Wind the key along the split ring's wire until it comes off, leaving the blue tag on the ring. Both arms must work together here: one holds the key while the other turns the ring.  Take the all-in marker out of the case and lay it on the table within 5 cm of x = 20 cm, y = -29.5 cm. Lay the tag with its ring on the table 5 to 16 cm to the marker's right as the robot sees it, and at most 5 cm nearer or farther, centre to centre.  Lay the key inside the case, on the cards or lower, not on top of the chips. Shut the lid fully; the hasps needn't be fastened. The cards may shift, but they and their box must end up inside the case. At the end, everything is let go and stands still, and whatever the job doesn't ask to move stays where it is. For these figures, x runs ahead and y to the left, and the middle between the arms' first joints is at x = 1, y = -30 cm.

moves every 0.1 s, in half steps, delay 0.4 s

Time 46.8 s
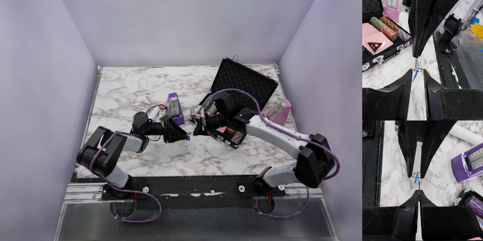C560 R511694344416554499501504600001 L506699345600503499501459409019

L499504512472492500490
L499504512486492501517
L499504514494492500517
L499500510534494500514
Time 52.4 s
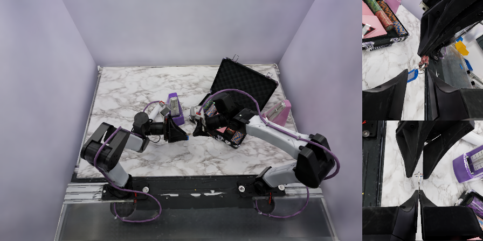C560 R511694343415553497500504600001 L506700345600503504505438422035

L498512508631496507500
L499510510614496506500
L499506510598496505500
L499500512566496502500
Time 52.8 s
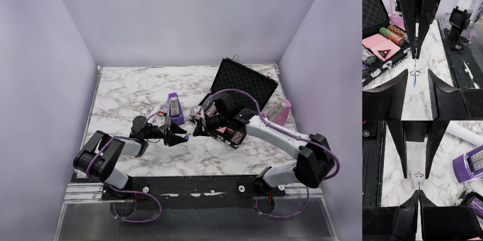C560 R511694343415553497500504600001 L506699343600501503503494400035

L499496512542496502500
L499494510524498501500
L500496506512498499500
L500500504
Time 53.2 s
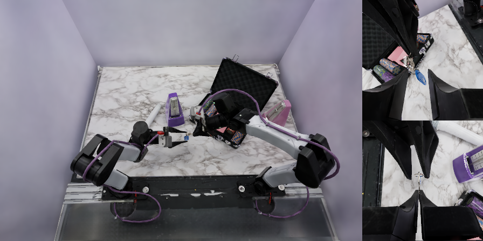C560 R511694343415553497500504600001 L506700343600502504503544410035

hold
hold
L500504502
L500504502
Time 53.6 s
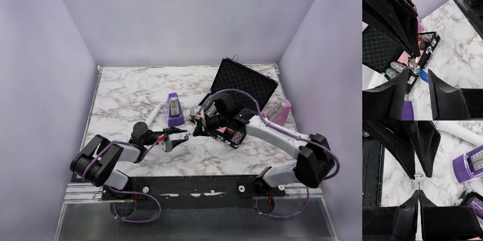C560 R511694343415553497500504600001 L506699344600501505504555417035

L500504500
L500504500
L500504500
L500504500
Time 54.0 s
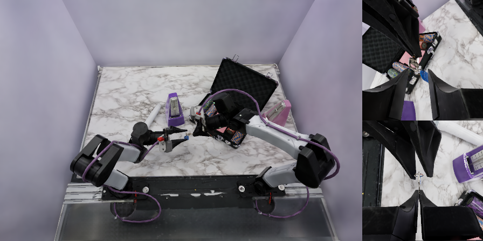C560 R511694343415553497500504600001 L506699344600501505504557418035

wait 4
L500500498500500500475
L500498496500500500475
L500498496500500500482
L500496498500500500491
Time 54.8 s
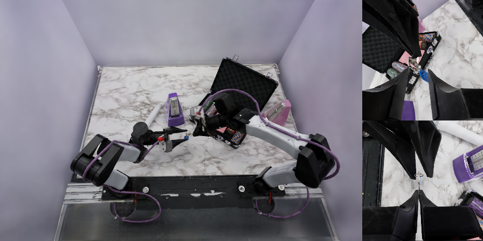C560 R511694343415553497500504600001 L506699344600501505504556417035

L492494502500500500491
L484492507500500500491
L486492507478502499490
L488492507456502498490
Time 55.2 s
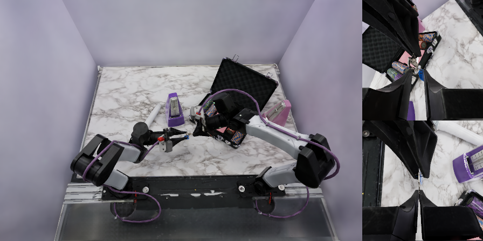C560 R511694343415553497500504600001 L506699344600501506504556417020

L490492509436500500490
L493492510426500498490
R504502502 L493492510420500498490
L493494510418500499490
R504502500 L495494512416500499490
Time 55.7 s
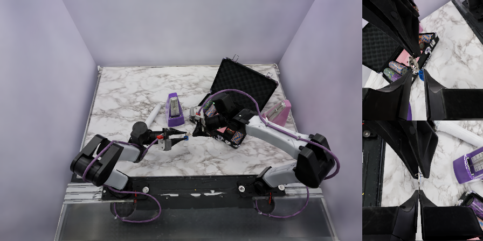C560 R510694342415553497499504600001 L505699344600501504503549413020

R504504500 L495496512416500499490
R504504500 L495496512414500499490
R504502500 L495494510416500499490
L493494510416500499490
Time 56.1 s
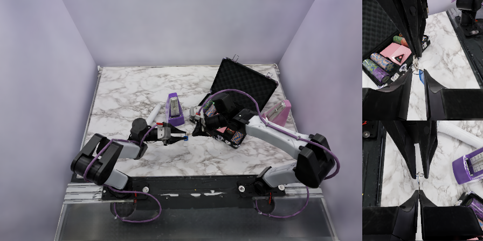C560 R510694343415553497499504600001 L505699345600502504504517401020

L493494510416500499490
L493494510418500497490
L493492510418500497490
L493492510430500498490
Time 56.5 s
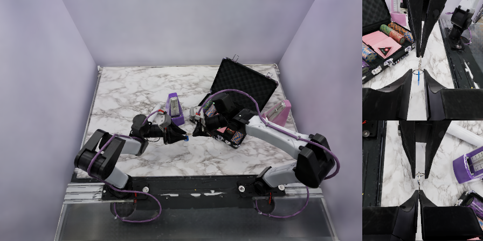C560 R510694343416553497499504600001 L505700345600503504504478402020

L491490511440500497490
L491490511462500498490
L491490511478500499490
L491488511490500499490
